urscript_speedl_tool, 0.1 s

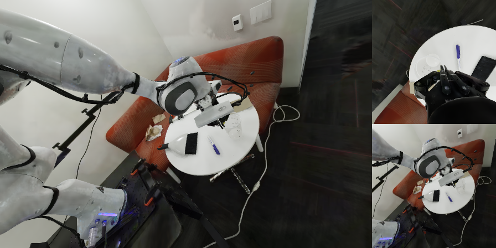R -58 462 394, 9 100 0, -99 9 -7, 5. Camera 574, -35 64 68, 88 48 0

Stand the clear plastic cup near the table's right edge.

speedl(in_tool([-0.001, 0.003, 0.007, 0.00, 0.00, 0.00]), a=5)
rq_move(255)
